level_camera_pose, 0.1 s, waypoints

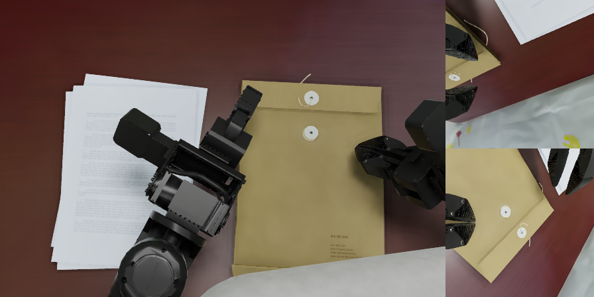R 219 825 207, -44 79 43, 70 0 71, 0. L 37 796 276, 29 61 73, 41 -77 48, 37. Camera 875, 0 97 25, 100 0 0
R555706302456579543570500571000 L509699319529561573541423548037

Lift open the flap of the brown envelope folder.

L514701318531562572537422551035
